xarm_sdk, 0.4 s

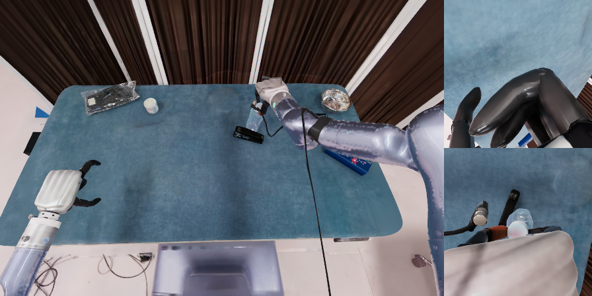R 604 -154 176, 7 20 -98, 99 6 8, 30, tips 2 94 118, -10 121 148, -15 76 83, -32 81 78, -49 78 72. L 350 358 149, 40 -44 -80, 89 -2 46, 95, tips 10 70 139, 22 153 144, 24 81 83, 41 86 74, 58 82 68. Camera 146 -1 725, 48 -2 -88, -3 -100 1
right.set_servo_cartesian([603.9, -154.1, 175.9, 175.3, -11.1, 94.4])
right.set_gripper_position(268)
right.move_thumb(1.9, 93.6, 118.0)
right.move_index(-10.0, 120.7, 147.9)
right.move_middle(-14.9, 75.8, 83.0)
right.move_ring(-31.9, 81.0, 77.7)
right.move_little(-48.7, 78.2, 72.1)
left.set_servo_cartesian([350.1, 358.1, 149.4, 150.4, 22.7, 76.4])
left.set_gripper_position(850)
left.move_thumb(9.8, 70.4, 138.7)
left.move_index(21.7, 153.1, 143.6)
left.move_middle(24.4, 81.2, 83.0)
left.move_ring(40.6, 86.0, 73.9)
left.move_little(58.2, 81.9, 68.0)

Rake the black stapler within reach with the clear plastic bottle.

right.set_servo_cartesian([607.6, -155.3, 204.5, 175.2, -10.8, 94.7])
right.set_gripper_position(0)
right.move_thumb(1.9, 93.5, 118.2)
right.move_index(-10.0, 120.5, 147.9)
